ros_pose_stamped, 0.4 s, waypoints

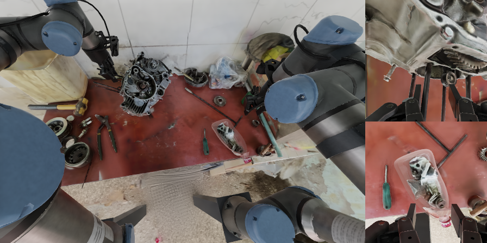R 371 -378 260, -1 0 -100, -13 -99 0, 46. L 672 189 195, 1 -14 -99, -100 -3 0, 36. Camera 146 -24 697, 44 -14 -89, -15 -99 8
right_pose: {position: {x: 0.3709, y: -0.3776, z: 0.2602}, orientation: {x: -0.998, y: 0.064, z: 0.003, w: 0.000}}
right_gripper: {position: 0.0461}
left_pose: {position: {x: 0.6722, y: 0.1888, z: 0.1954}, orientation: {x: 0.717, y: -0.693, z: 0.052, w: 0.048}}
left_gripper: {position: 0.0365}

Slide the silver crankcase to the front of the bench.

right_pose: {position: {x: 0.3708, y: -0.3775, z: 0.2604}, orientation: {x: -0.998, y: 0.067, z: 0.003, w: 0.001}}
right_gripper: {position: 0.0462}
left_pose: {position: {x: 0.6491, y: 0.1970, z: 0.1967}, orientation: {x: 0.760, y: -0.646, z: 0.052, w: 0.047}}
